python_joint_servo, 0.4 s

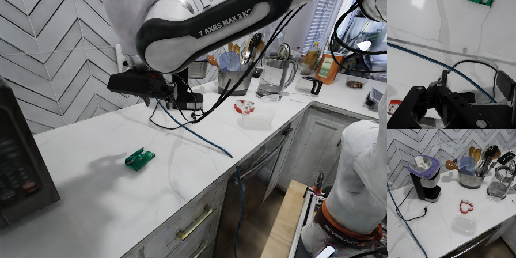R joints 22 2 -1 -109 -27 111 98, 577 111 183, 16 -38 -91, 93 38 0, 70. Camera 150 513 458, 49 -69 -53, -80 -60 5
arm.servo_j([0.386, 0.041, -0.026, -1.901, -0.478, 1.934, 1.719])
arm.gripper.move(0.070)

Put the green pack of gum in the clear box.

arm.servo_j([0.443, 0.203, -0.001, -1.767, -0.466, 1.853, 1.933])
arm.gripper.move(0.076)
